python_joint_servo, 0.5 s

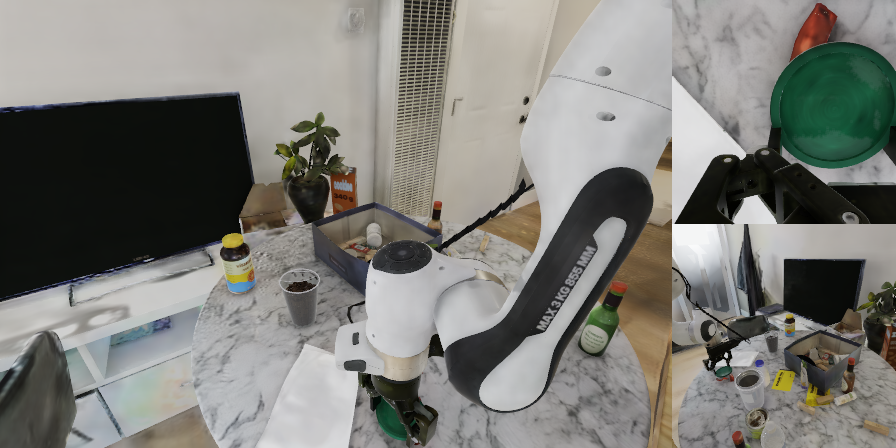R joints 31 36 2 -123 -12 159 -43, 449 305 31, 0 -4 -100, -100 6 -1, 75. Camera 264 596 583, 65 -61 -46, -69 -72 -2
arm.servo_j([0.547, 0.629, 0.034, -2.153, -0.204, 2.779, -0.755])
arm.gripper.move(0.075)

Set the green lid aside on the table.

arm.servo_j([0.539, 0.477, 0.054, -2.458, -0.199, 2.948, -0.740])
arm.gripper.move(0.035)
